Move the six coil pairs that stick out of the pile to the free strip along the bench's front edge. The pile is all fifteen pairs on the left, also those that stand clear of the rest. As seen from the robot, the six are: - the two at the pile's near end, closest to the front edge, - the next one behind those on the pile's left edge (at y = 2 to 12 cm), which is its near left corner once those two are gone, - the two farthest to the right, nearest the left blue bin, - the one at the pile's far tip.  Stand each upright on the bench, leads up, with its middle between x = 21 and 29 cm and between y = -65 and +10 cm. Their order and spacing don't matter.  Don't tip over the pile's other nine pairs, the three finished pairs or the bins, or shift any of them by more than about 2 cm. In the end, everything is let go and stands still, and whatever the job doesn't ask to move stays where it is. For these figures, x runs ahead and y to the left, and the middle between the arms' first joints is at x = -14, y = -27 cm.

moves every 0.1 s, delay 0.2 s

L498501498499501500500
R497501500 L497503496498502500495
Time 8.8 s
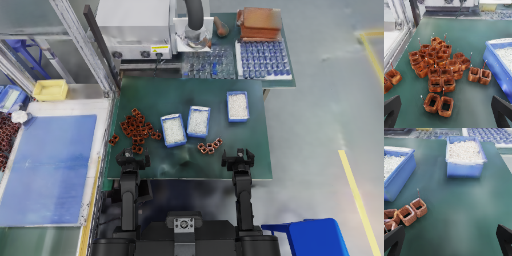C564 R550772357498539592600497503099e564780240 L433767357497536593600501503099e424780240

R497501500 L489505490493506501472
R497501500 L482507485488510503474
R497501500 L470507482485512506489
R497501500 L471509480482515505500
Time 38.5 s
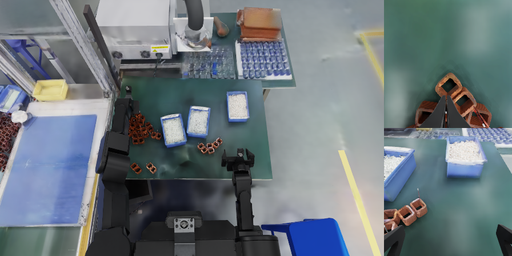C564 R550772357498539592600497503099e564780240 L420783418499593537600501501001e415723323

L497478503
L494476503
L491474502
L490473501
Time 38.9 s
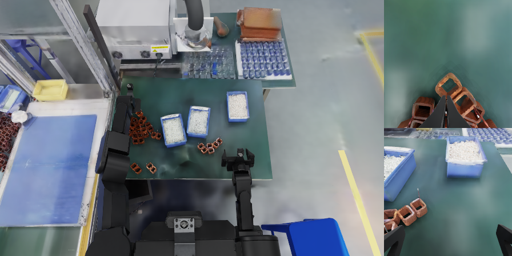C564 R550772357498539592600497503099e564780240 L423778418500593536600500500001e414723323

L491469499503501500499
L491467496502502500499
L493466486503503501499
L495470476503504501499
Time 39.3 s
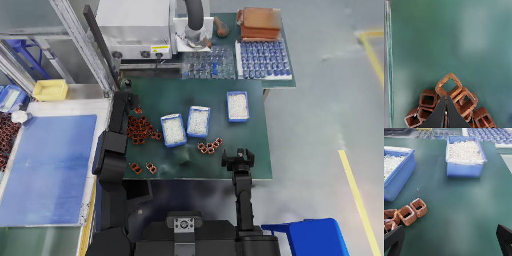C564 R550772357498539592600497503099e564780240 L422769417500593536600500499001e411723321

L503482465504506500499
L509489460504506500499
L519493456503508500499
L524494455503510500499e476516473
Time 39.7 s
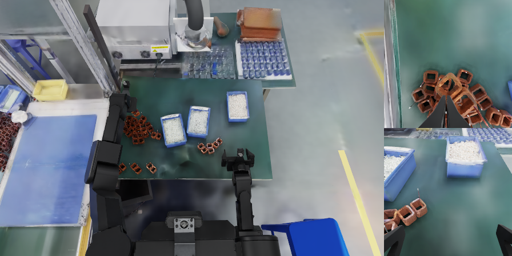C564 R550772357498539592600497503099e564780240 L424761406502594535600500493001e403730314

L527494454504511500499e475510475
L523498450504511504499
L531501449503511502499
L536506447502512501499e483505481
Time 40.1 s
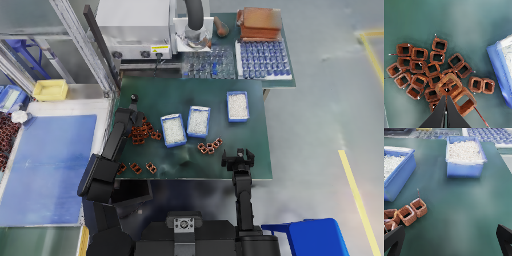C564 R550772357498539592600497503099e564780240 L434762388508593536598499482001e395738304

L534508446502513501499
L530508446502512502499
L532515444501511501499e491507485
L533517444501512501499e492504488
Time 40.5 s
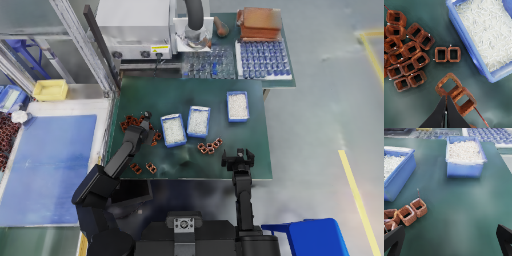C564 R550772357498539592600497503099e564780240 L449765369513593535595499467001e391742297

L525522450501510501499
L522525456501508501499
L514526468499505501499e496502493
L510523479499505500499e494496499
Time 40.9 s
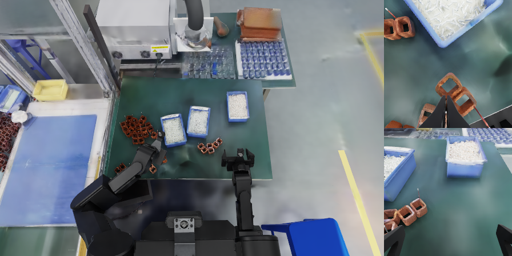C564 R550772357498539592600497503099e564780240 L461773350516592534590501456001e390746292

L499515493501503502499
L492510500
L493509500
L492508499e492488505
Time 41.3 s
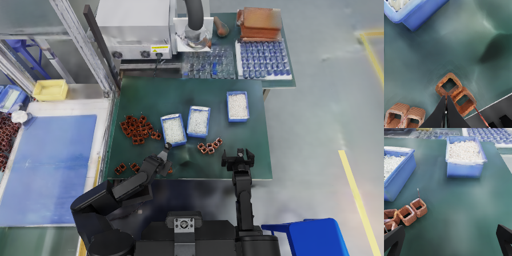C564 R550772357498539592600497503099e564780240 L467782342520592533587499450001e390747290

L492506500e492487506
L489502502500500504499
L491501503
L492500504
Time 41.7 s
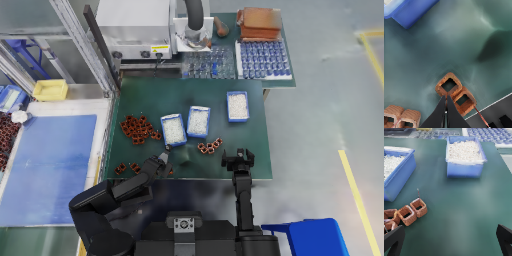C564 R550772357498539592600497503099e564780240 L468784341520592532586499449001e389745292

L492500504
L492500504
L492500504
L495499503
L498500501
hold
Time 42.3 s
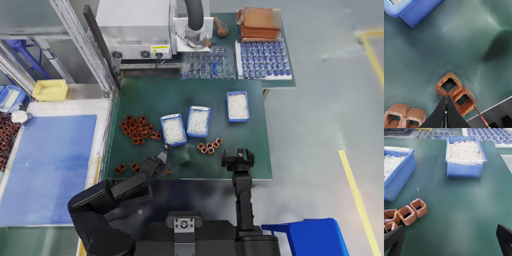C564 R550772357498539592600497503099e564780240 L466784342519593533587500450001e389745292

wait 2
L499500500500500500514
L499500500500500500512
L500500499500500500510
hold
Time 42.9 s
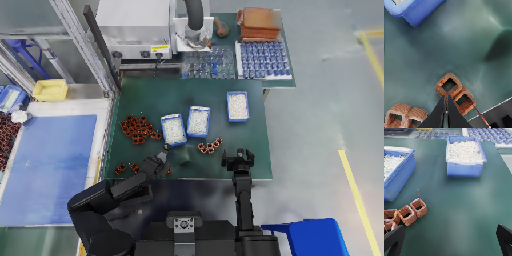C564 R550772357498539592600497503099e564780240 L465784342518593533587500450007e389744292

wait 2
L502498501
L503496503
L506490510
L510486516e506485521
L504480533501496499500e506478527
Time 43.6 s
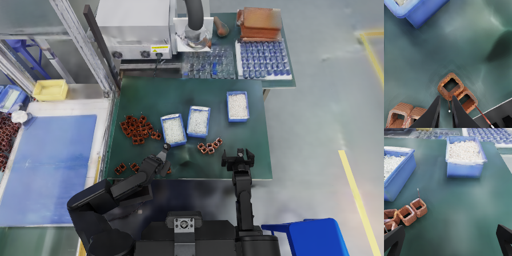C564 R550772357498539592600497503099e564780240 L465783343517593533587501451012e389743293

L497475547503494500500
L484481552505484499508
L476487552507477498508
L474493548507474498505e510494513
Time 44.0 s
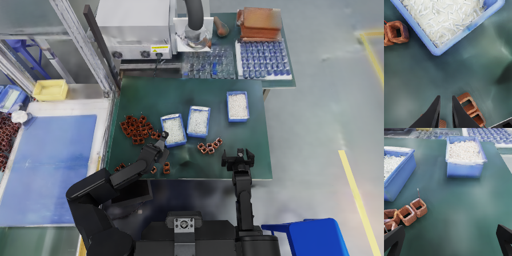C564 R550772357498539592600497503099e564780240 L462775356514592537591503458014e389736300

L476494547507473498500e514494516
L478495548507474499500
L480504546507475499500
L480512546506476499500
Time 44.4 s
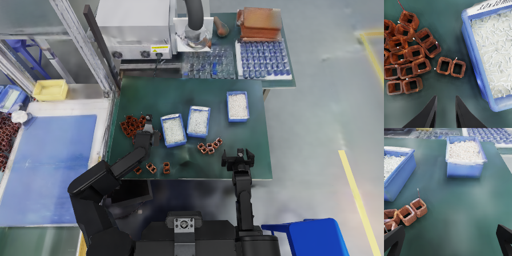C564 R550772357498539592600497503099e564780240 L448770376499586550600503496020e392734305

L478516547505476499500
L486523533503483498500
L495529518500489498500
L500525505498495499500
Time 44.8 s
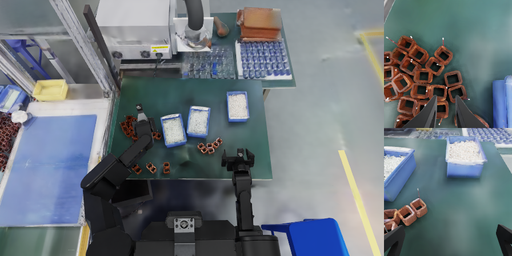C564 R550772357498539592600497503099e564780240 L438773394482580557596502529020e402736310

L505524497497499499500
L508515496
L509509497
L510506498
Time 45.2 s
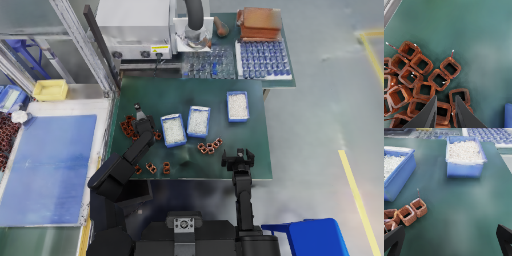C564 R550772357498539592600497503099e564780240 L435779398477579557593501536020e406739311

L510506498
L510506498
L508505498
L503504498
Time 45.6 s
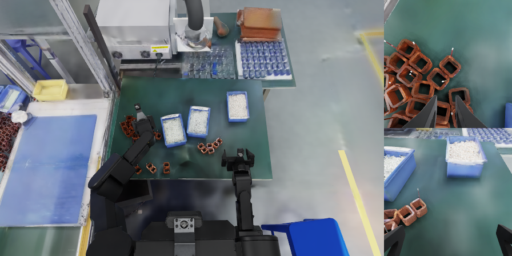C564 R550772357498539592600497503099e564780240 L436779398478580556594501535020e407739310

hold
hold
hold
hold
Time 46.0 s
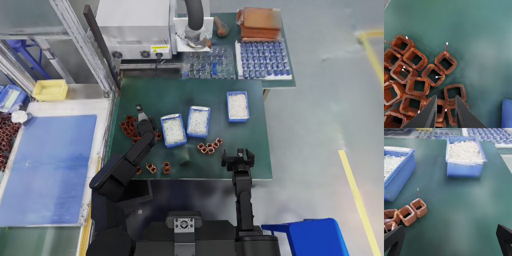C564 R550772357498539592600497503099e564780240 L437781397479580556594500535020e407740310

L500501499
L500501498
L500503497
L500502498
L501503499
L500502500
L501504500
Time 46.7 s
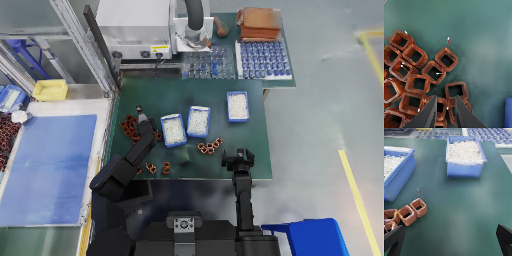C564 R550772357498539592600497503099e564780240 L437782396479580556594501535020e407741310

L501505500
L501504500
L502501501
hold
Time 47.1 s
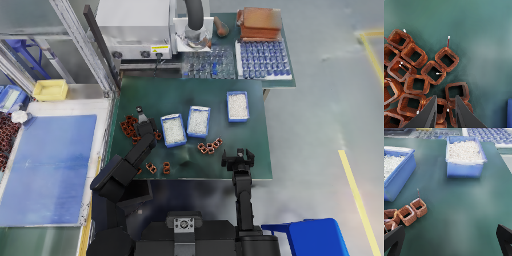C564 R550772357498539592600497503099e564780240 L437784396479580556594501535020e408742309

L501499501
L501498501
L501498501
L501498501
L501498501500500500480
L501499501500500500480
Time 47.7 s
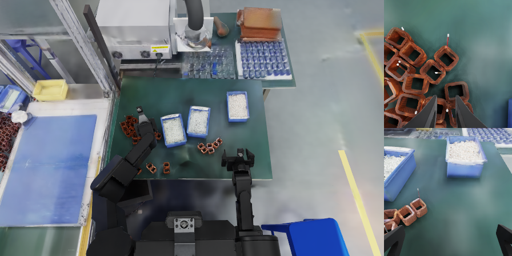C564 R550772357498539592600497503099e564780240 L437784396479580556594501535020e408742309

L501499501500500500492
L499500500
hold
hold
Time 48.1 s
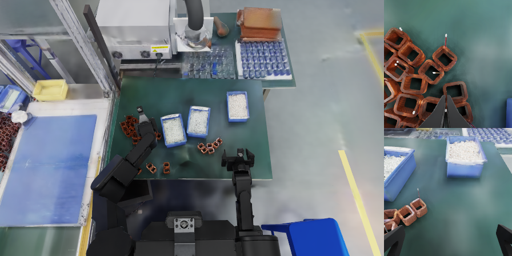C564 R550772357498539592600497503099e564780240 L438784397479580556594500535002e408742310

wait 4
L499499500
L500497500
L500492501
L501487503
L504477505
L505470507
L514455507503504501499
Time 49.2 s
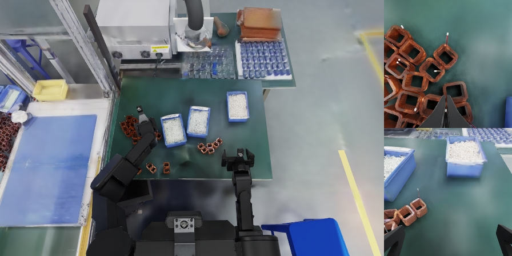C564 R550772357498539592600497503099e564780240 L438783396479582553593500536002e408740311

L525443504503507500499
L538446491505513500499
L542456477505517500499
L544478460503520500499
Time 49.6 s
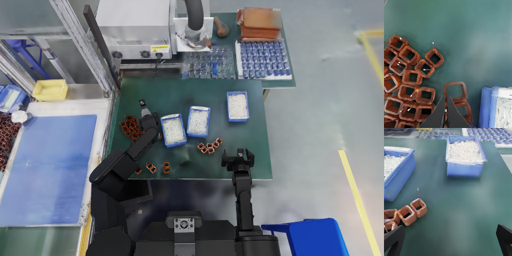C564 R550772357498539592600497503099e564780240 L445769396482583553595501532002e408734315

L542488454503521501499
L541497448502522500499
L541502445502523500499
L540507444502523499499
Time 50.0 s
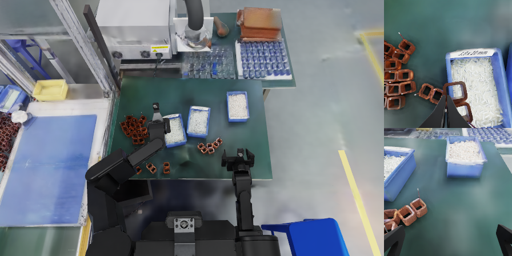C564 R550772357498539592600497503099e564780240 L462761383495581558600500508002e406731315

L540509444501523499499e496505495
L540515446501522499499e501507496
L539517448501522501499
L537521455501518499499
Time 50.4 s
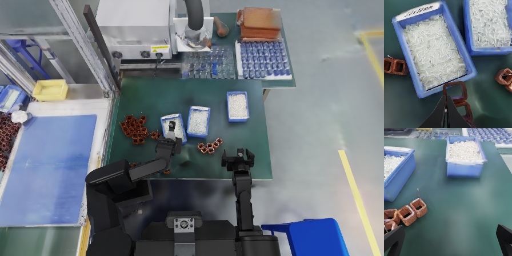C564 R550772357498539592600497503099e564780240 L479766363513582556598500478002e406736312

L537529457500517499499
L530528467499512498499
L521523479500509498499
L509517490500504499499
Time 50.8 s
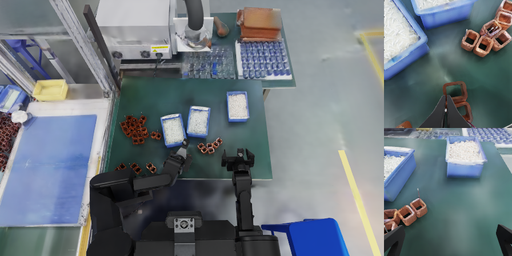C564 R550772357498539592600497503099e564780240 L492777348524581553590502457002e408741310

L503514495
L503509497
L504505496
L504501496
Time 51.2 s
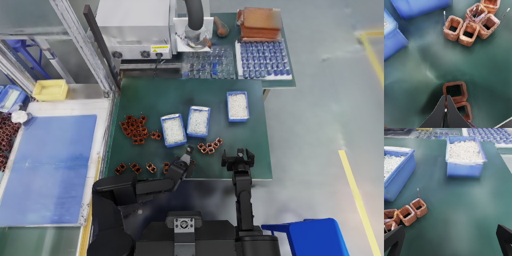C564 R550772357498539592600497503099e564780240 L495783345527581552588501452001e410746307

L505500496
L505500496
L504500496
L504500496
L503499497
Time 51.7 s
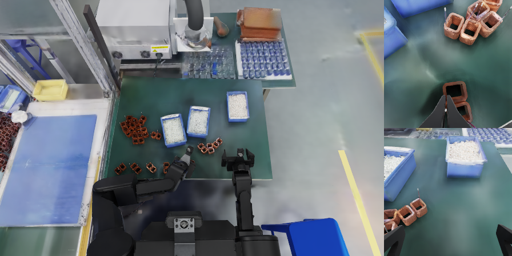C564 R550772357498539592600497503099e564780240 L495783345527581552588501452001e410746307

L503499498
L502499498
hold
hold
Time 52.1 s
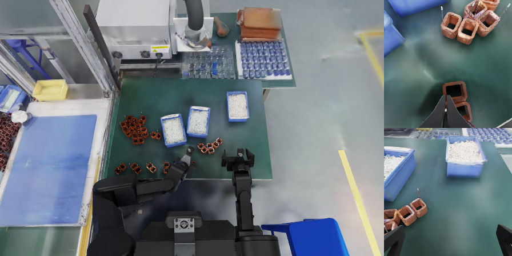C564 R550772357498539592600497503099e564780240 L495784345528581552588501452001e410747307

hold
hold
L500500500500500500514
L500500500500500500512
L500500500500500500509
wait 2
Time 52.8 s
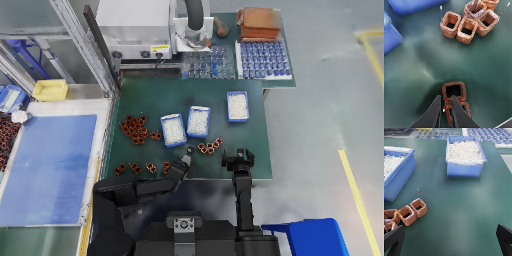C564 R550772357498539592600497503099e564780240 L495784345528581552588501452012e410747307

hold
L501498502
L502495503
L504488508
L505483512
L500472524501502501500
L494465532501503501500
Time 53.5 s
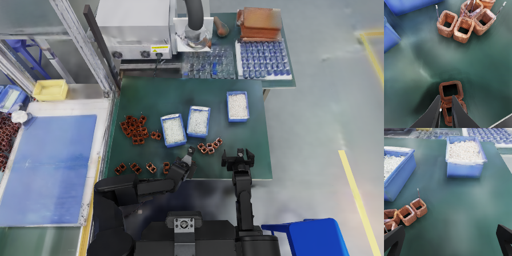C564 R550772357498539592600497503099e564780240 L497783345528582550587500451012e411745308

L477470538501507505508
L463483535498512510508
L448495535498511513519
L450496534498511513515
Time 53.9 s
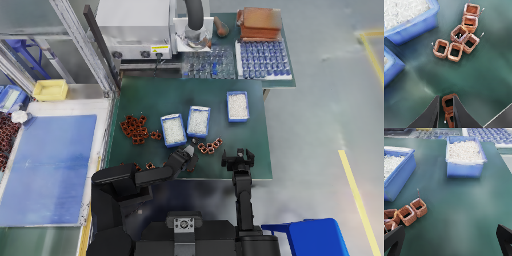C564 R550772357498539592600497503099e564780240 L498772351533584543578501438017e409736314

L457496529497512512517
L459495529497512512510
L458497530497512512519
L458499530496512513514
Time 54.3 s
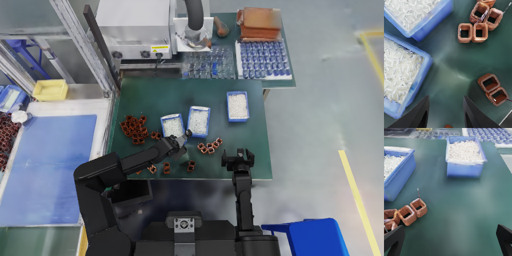C564 R550772357498539592600497503099e564780240 L485771359529591530560508420039e399723315

L459500530496512513508
L460499531497512512500
L461500530496511512500
L463500529496511512500
